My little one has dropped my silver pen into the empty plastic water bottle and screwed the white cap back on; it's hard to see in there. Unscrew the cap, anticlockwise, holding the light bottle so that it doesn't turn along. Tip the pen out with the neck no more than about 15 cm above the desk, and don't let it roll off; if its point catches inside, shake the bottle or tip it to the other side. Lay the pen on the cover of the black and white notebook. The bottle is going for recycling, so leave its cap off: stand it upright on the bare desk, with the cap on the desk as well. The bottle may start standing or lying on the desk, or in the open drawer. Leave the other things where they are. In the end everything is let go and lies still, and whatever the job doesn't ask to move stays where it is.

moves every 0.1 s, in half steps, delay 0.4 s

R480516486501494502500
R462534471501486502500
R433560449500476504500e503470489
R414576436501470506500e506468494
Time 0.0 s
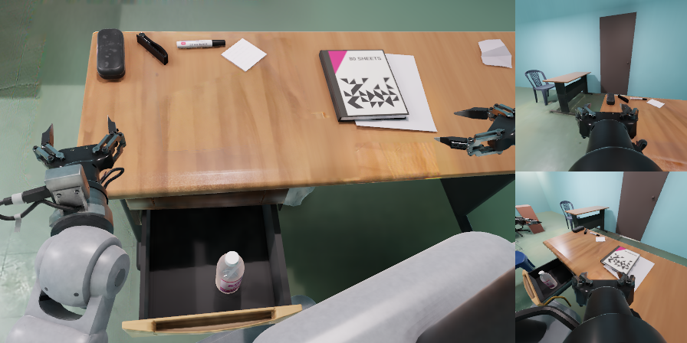C558 R609648372439560552565501576088e669616243 L440645359473526593596501528088e443657206

R407586427499468505500
R405582428500468507500
R405582428501468506500
R406582430501468506500
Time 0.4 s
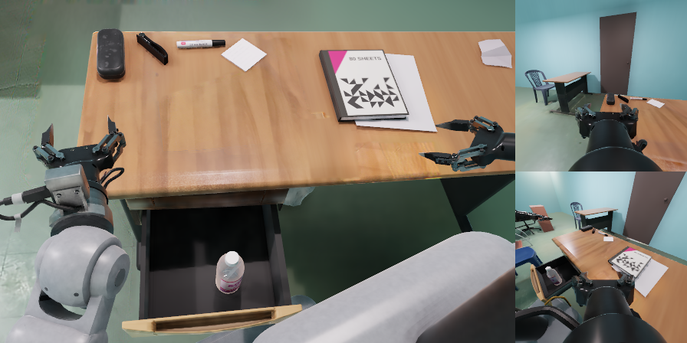C558 R600657365432558545556501583088e669614242 L440645359473526593596501528088e443657206

R404578431501466509500
R407580432501468509500
R411582431501468506500
R410582429501468506500
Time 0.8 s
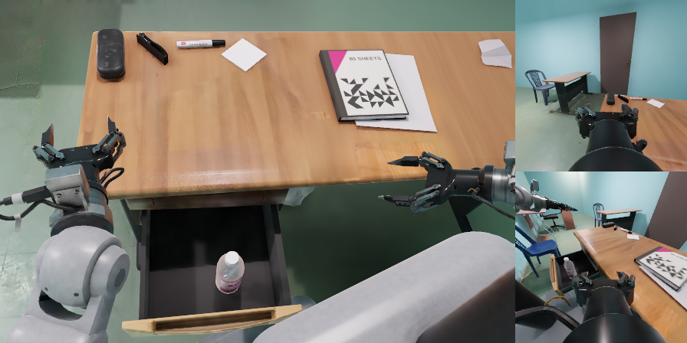C558 R581674351421555529535501594088e671613246 L440645359473526593596501528088e443657206

R410580437501470506500
R412578440500472504500
R410570453500478504500
R409564463500484504500
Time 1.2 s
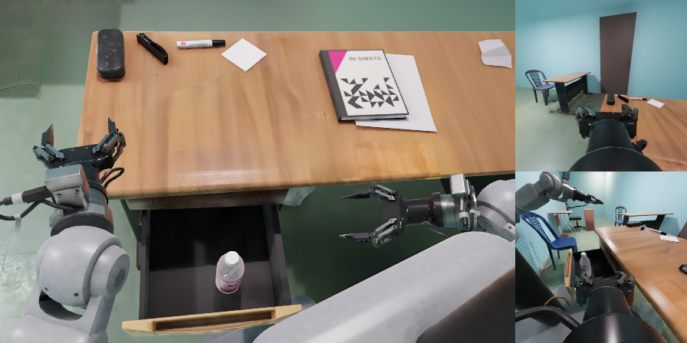C558 R562690337414550510512501599088e674618260 L440645359473526593596501528088e443657206

R408558477501490502500
R407552487
R424536496
R443526498
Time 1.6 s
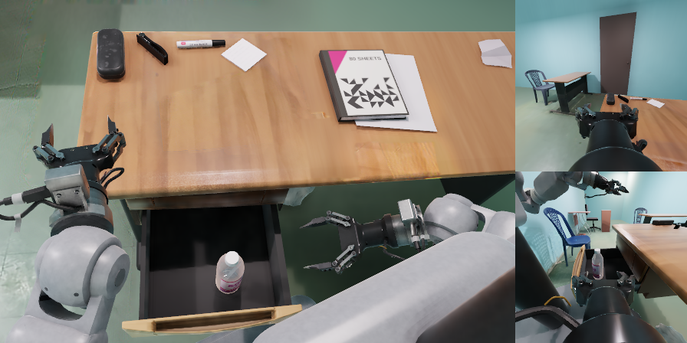C558 R543706325412547494494500600088e671630275 L440645359473526593596501528088e443657206

R473514502
R491504501
hold
hold
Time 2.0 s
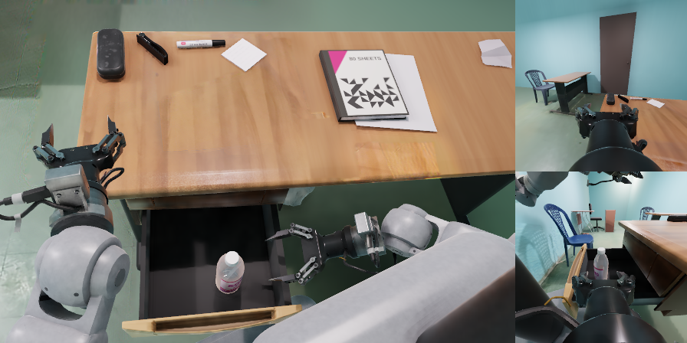C558 R527715322412547491490500600088e662646278 L440645359473526593596501528088e443657206

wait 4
R486508499
R473514497
R452522493
R438528492
R437526491
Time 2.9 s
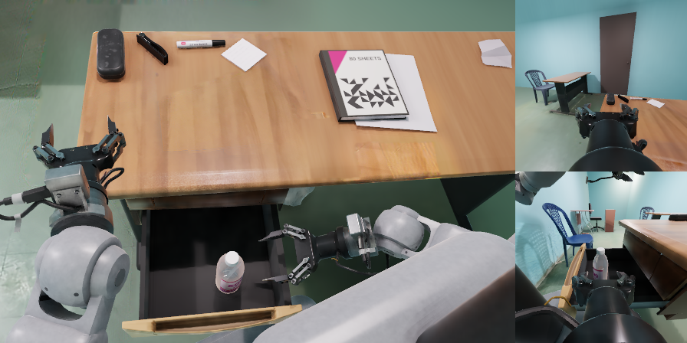C558 R524717322412547492491500600088e659650278 L440645359473526593596501528088e443657206

R446524494
R464518498499500503488
R477512497499500503488
R490508499500500500460
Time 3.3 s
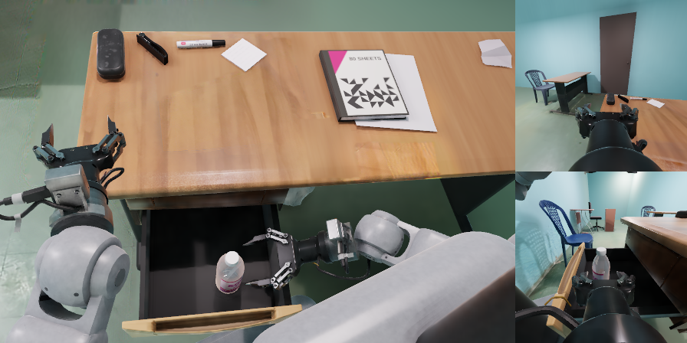C558 R514721320412547492491500600088e653657278 L440645359473526593596501528088e443657206

R496502500500500500460
R499500503500500500460
R500500500500500500460
R500500500500500500460
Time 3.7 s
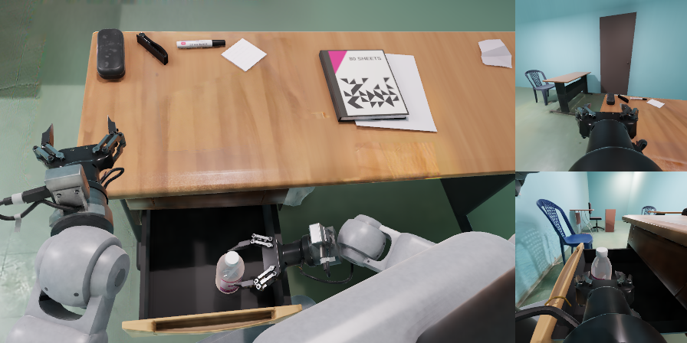C558 R508725320412546492491500600073e647662278 L440645359473526593596501528088e443657206

R500500500500500500460
R501484497
R501468497
R500432496 Le467466496
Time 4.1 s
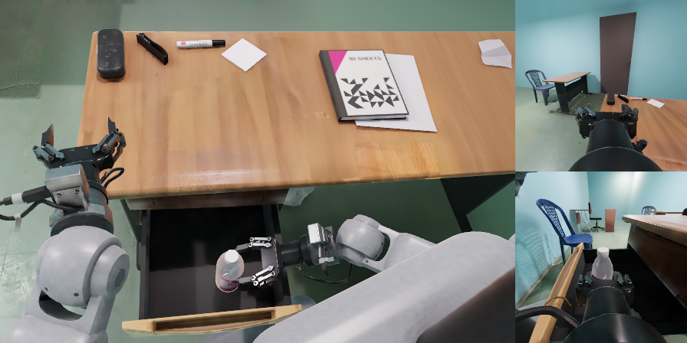C558 R507725320412546492491500600062e647663278 L440645359473526593596501528088e443657206

R500408496 Le456454496
R498380497
R496366498
R496358498 Le467462499
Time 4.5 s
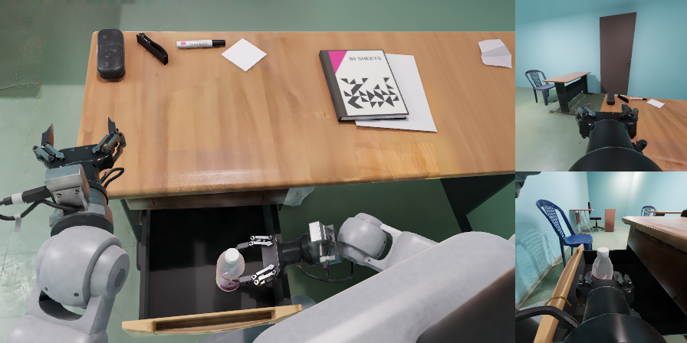C558 R508721320412547492491500600062e648662278 L440645359473526593596500528088e443656206

R497358495 Le460452498
R498358497 L518500503501508513500
R497356499 L540500509502518524500
R504382523526502517490 L571500514505530541493e458442499
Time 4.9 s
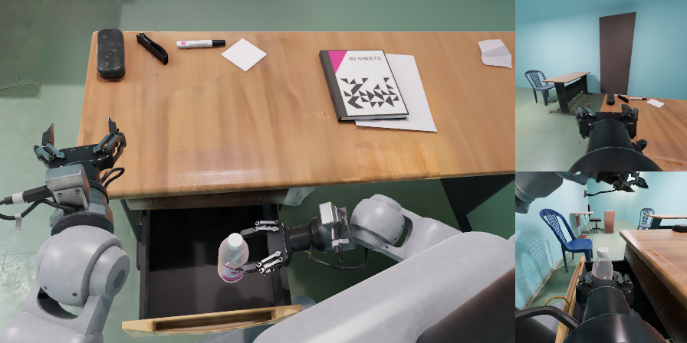C558 R508699320412547492491501600062e652658279 L440645359473526593596500528088e438652206

R510408545545504529490 L589498518506538554493e456438507
R521458552548506530490e540456449 L599508519504542558491
R524482560550508531490e527466447 L597504520505542557494
R532502579549512525490 L594502519507542556492
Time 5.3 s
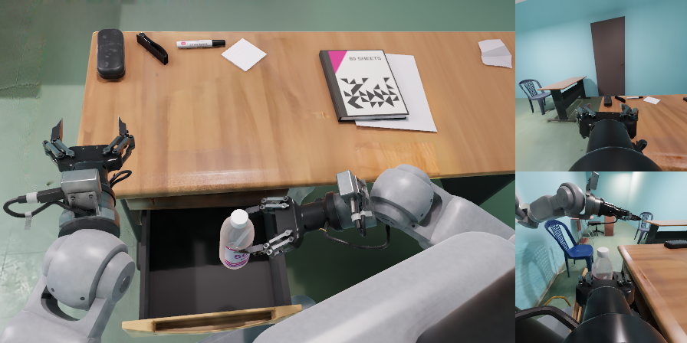C558 R508672321411545494492497600062e654656282 L446644361478520596597514519088e433645206

R536500597546516519490 L594500519507542556494
R541498615529520502490 L592502518507542556492
R544498623510524485490 L593498520507542556495
R542484628509530476490 L594498519507542556493
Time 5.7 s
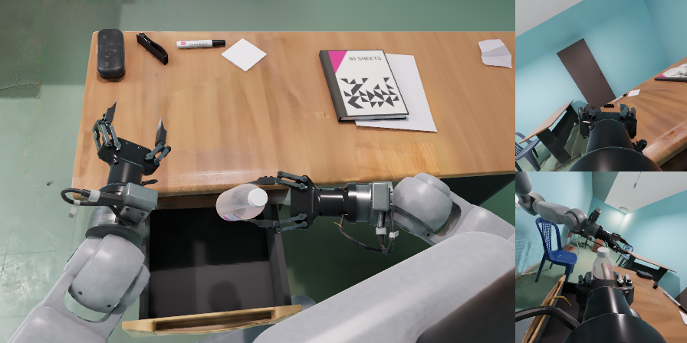C558 R511661333403522511501460592062e659650274 L467643365502510599584553493078e427638209

R540482625512532472490 L596494518507544556495
R537476620518530471490 L596494518508544558492
R538474621524530470490 L596492518508544558494
R536476622532532468490e486504575 L597498524508542553492
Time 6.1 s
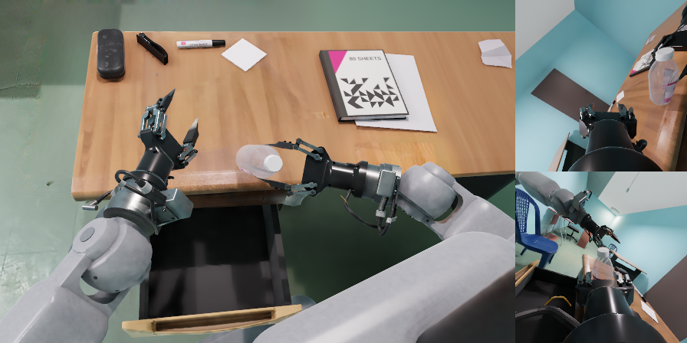C558 R520662357407522530513444582062e658651275 L487643370527512596549584476070e423636219

R534478619537530464490e482502577 L596502530508540549495
R534482614540526465490 L580516542502526531494
R535484612544524465490 L562524554501514513500
R527492586535518473490 L542530545499508505500
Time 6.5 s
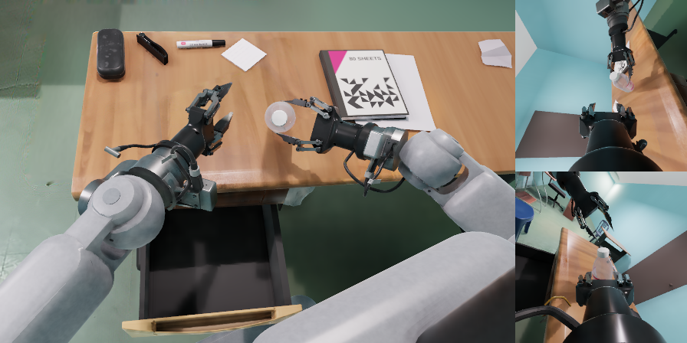C558 R529659383424536554517430570062e657651288 L507642374547523585502596473061e421635236

R517496562526512480490e474520522 L526530533
R509498532515506489490e479522503 L510520513
R500502507 L501516497
L495512491
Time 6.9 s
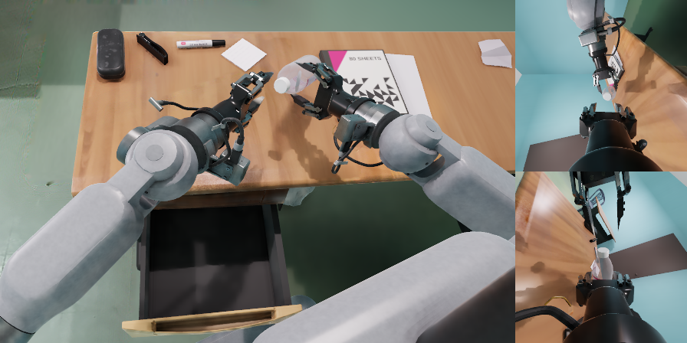C558 R537656406446532578508410543062e654651301 L523643384553530579480595478055e425637255

L495510491
L495510491
L494508494
L498506497
